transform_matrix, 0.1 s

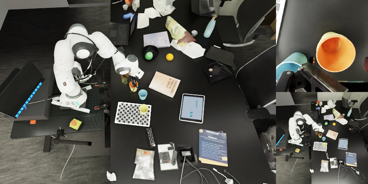R 470 120 126, 0 0 -100, -15 99 0, 88. Camera 461 -681 1495, 3 46 -89, 100 -7 0
matrix: -0.989 -0.146 0.005 0.470 -0.146 0.989 0.001 0.120 -0.005 0.000 -1.000 0.126; gripper: 0.088

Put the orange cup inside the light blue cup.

matrix: -0.989 -0.145 0.001 0.470 -0.145 0.989 0.000 0.119 -0.001 0.000 -1.000 0.121
